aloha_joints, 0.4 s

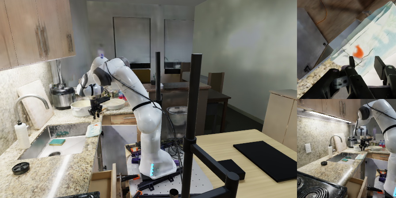R joints -23 32 -39 -103 25 128 -31, 345 -552 118, 0 -1 -100, 66 75 -1, 36. Camera 181 811 673, -20 -94 -29, -98 21 0
[-0.401, 0.566, -0.686, -1.805, 0.437, 2.229, -0.534, 0.41]

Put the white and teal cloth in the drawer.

[-0.398, 0.585, -0.690, -1.781, 0.448, 2.211, -0.542, 0.41]
